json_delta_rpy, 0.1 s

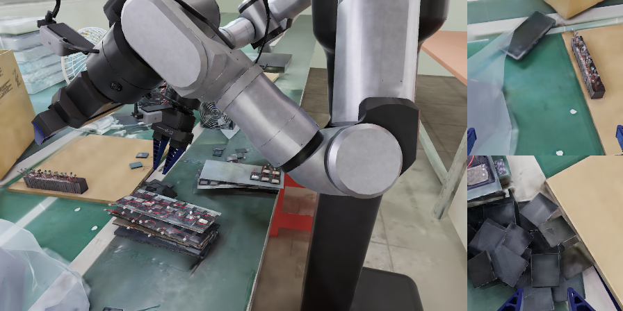R 395 115 54, 24 49 -84, 90 -44 1, 33. L 439 316 245, 81 -11 -57, -14 -99 -1, 103. Camera 50 712 461, 23 -84 -49, -97 -26 0

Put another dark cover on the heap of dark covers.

{"right": {"position": {"x": 0.2, "y": -0.5, "z": 3.0}, "grip": 0.33}}
